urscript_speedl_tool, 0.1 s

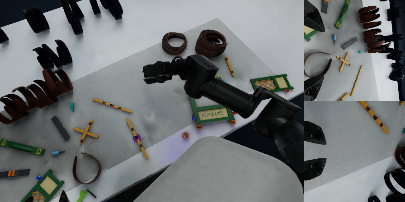R -34 771 450, -58 75 31, -13 -46 88, 30. L -328 647 -49, -14 59 80, 98 0 18, 92. Camera 872, 0 93 38, 100 0 0

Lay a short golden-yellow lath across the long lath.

speedl(in_tool([-0.048, 0.021, -0.009, -0.08, -0.01, 0.17]), a=5) # right
rq_move(171) # right
speedl(in_tool([0.000, 0.000, 0.000, 0.00, 0.00, 0.00]), a=5) # left
rq_move(0) # left
